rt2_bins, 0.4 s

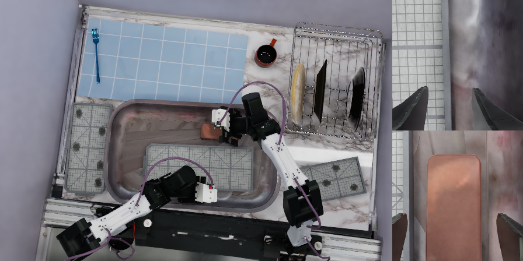R 356 5 96, -7 81 -58, 100 7 -3, 69. L 141 49 83, 5 -70 -71, -100 -8 1, 36. Camera 148 55 1505, 14 2 -99, 13 -99 0

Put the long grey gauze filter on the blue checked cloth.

0 129 128 130 129 126 128 47 130 130 115 128 128 131 145
